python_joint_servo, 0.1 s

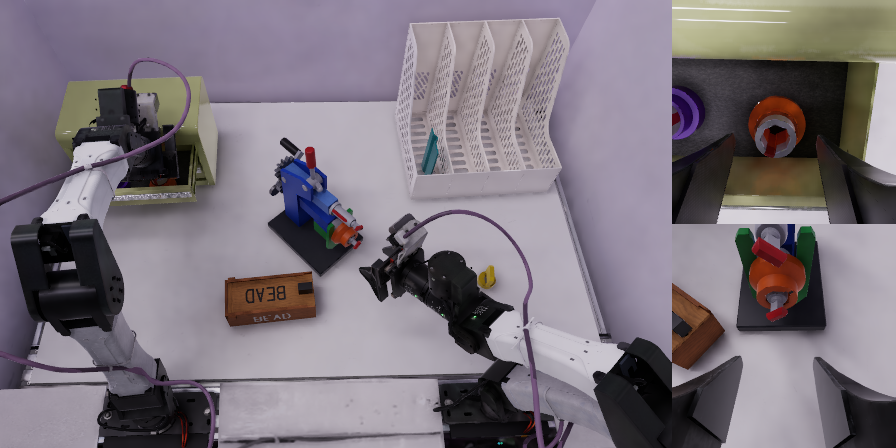R joints 40 58 14 28 -2 0, 245 -93 116, 72 64 -28, 66 -75 -1, 60. L joints 5 103 85 -37 1 0, 442 340 138, 57 3 -82, 7 -100 0, 66. Camera -165 16 952, 51 -4 -86, -4 -100 2
right.servo_j([0.691, 1.013, 0.248, 0.483, -0.029, 0.006])
right.gripper.move(0.060)
left.servo_j([0.082, 1.793, 1.483, -0.645, 0.009, 0.000])
left.gripper.move(0.066)

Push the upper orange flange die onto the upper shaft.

right.gripper.move(0.061)
left.gripper.move(0.063)
